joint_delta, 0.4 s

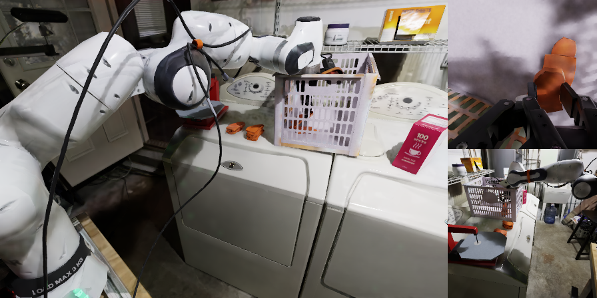R joints -10 57 -1 -46 6 121 -134, 859 -145 105, 31 1 -95, -80 -53 -27, 32. Camera 44 -455 449, 62 58 -52, 67 -75 -4

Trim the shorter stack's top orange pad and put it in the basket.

R500512505524502483499468
